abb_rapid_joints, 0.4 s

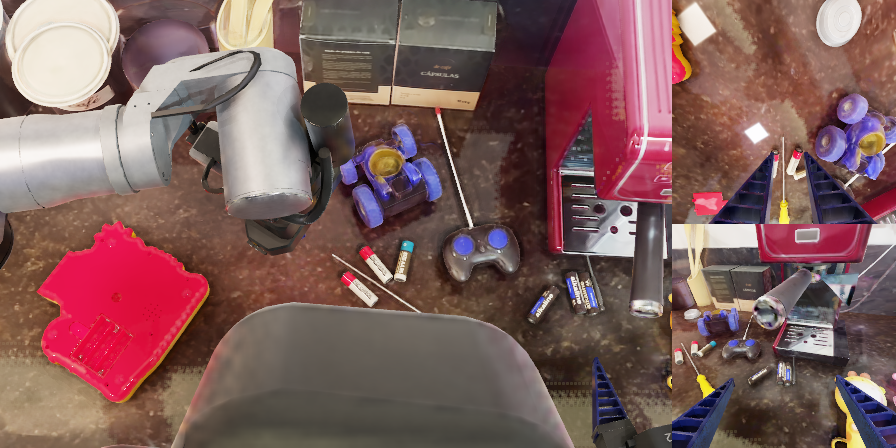R joints 66 -45 -12 -137 6 -17 -46, 238 -314 124, 92 27 -28, 28 -96 -1, 103. L joints -79 44 -62 -105 75 88 -49, 369 41 93, 14 -5 -99, 86 -49 15, 31. Camera 61 -13 931, 34 2 -94, 7 -100 0
T_ROB_R: MoveAbsJ [65.6,-45.4,-12.4,-137.1,5.7,-16.6,-45.7], vmax, fine, tool0;
T_ROB_R: g_MoveTo 103.4;
T_ROB_L: MoveAbsJ [-79.4,43.8,-61.8,-105.1,75.2,88.1,-49.1], vmax, fine, tool0;
T_ROB_L: g_MoveTo 31.3;

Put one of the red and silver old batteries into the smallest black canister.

T_ROB_L: MoveAbsJ [-79.0,39.3,-64.0,-107.5,73.8,87.6,-50.0], vmax, fine, tool0;
T_ROB_L: g_MoveTo 31.8;
